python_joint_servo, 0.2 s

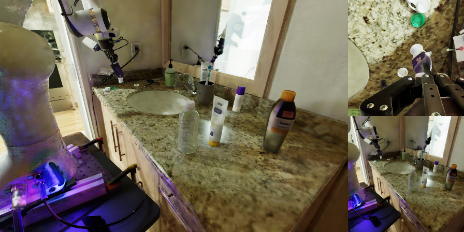R joints 17 16 27 -118 -25 151 66, 491 459 152, 31 18 -93, 5 98 21, 3. Camera -17 -506 327, 66 61 -45, 68 -73 2
arm.servo_j([0.296, 0.283, 0.480, -2.051, -0.443, 2.635, 1.153])
arm.gripper.move(0.003)

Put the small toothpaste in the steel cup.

arm.servo_j([0.293, 0.274, 0.484, -2.053, -0.438, 2.629, 1.150])
arm.gripper.move(0.000)
